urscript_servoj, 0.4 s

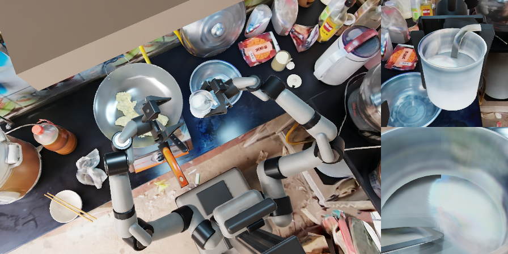R joints -2 138 57 -107 129 21 -71, 393 -22 351, -1 93 -36, 100 1 0, 73. L joints 21 137 89 -78 119 42 -77, 395 78 420, 2 -97 -25, -100 -2 -1, 88. Camera 127 155 1231, 24 -12 -96, -45 -89 0
servoj([-0.0327, 2.4013, 0.9966, -1.8684, 2.2542, 0.3651, -1.2339]) # right
rq_move(49) # right
servoj([0.3716, 2.3912, 1.5494, -1.3688, 2.0698, 0.7307, -1.3403]) # left
rq_move(5) # left

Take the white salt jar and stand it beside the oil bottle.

servoj([-0.0384, 2.3928, 0.9992, -1.8744, 2.2503, 0.3696, -1.2229]) # right
rq_move(164) # right
servoj([0.3699, 2.3950, 1.5543, -1.3744, 2.0723, 0.7419, -1.3345]) # left
rq_move(0) # left
